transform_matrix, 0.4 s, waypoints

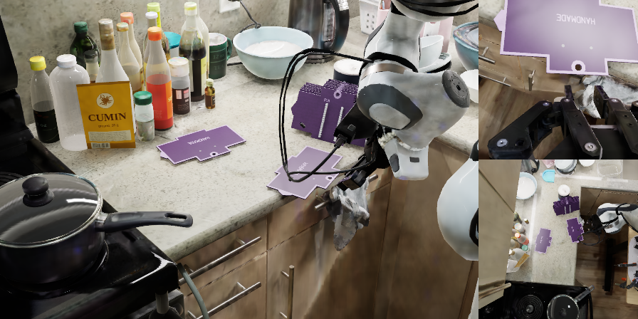R 484 -222 16, 58 5 -81, 33 -93 18, 30. Camera -243 638 764, 66 -52 -54, -62 -78 0
matrix: 0.746 0.331 0.578 0.484 0.373 -0.927 0.049 -0.222 0.552 0.179 -0.815 0.016; gripper: 0.030

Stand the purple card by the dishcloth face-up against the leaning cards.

matrix: 0.408 0.313 0.858 0.482 0.673 -0.738 -0.051 -0.220 0.617 0.598 -0.512 0.020
